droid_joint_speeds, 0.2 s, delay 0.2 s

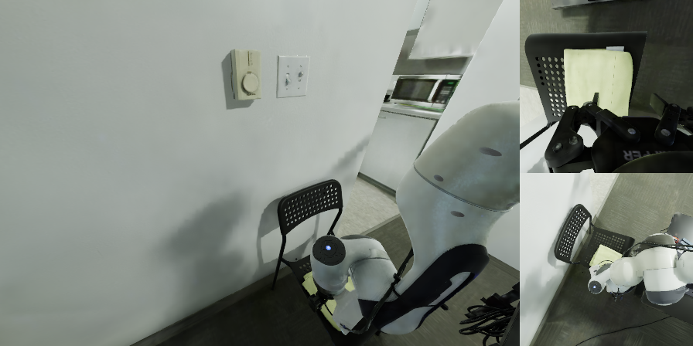R joints 27 62 -1 -107 -33 158 58, 468 208 -184, -1 -26 -96, 0 96 -26, 89. Camera 334 547 492, 76 -41 -51, -48 -88 -1

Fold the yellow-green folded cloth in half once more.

[-0.03, 0.00, 0.02, 0.00, -0.06, -0.01, 0.04, 0.00]
